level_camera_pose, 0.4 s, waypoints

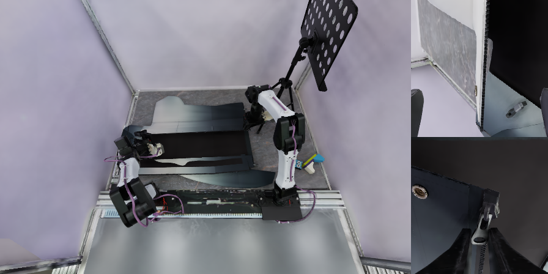R 196 842 537, 2 99 -12, 10 -12 -99, 12. L -342 830 476, 35 49 80, 6 84 -54, 77. Camera 944, -3 87 50, 100 3 0
R549710384502599488510488401012 L414707369535549580506584446077

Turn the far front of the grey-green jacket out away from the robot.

R549711384502599488509488401000 L414711377534549580505584446077
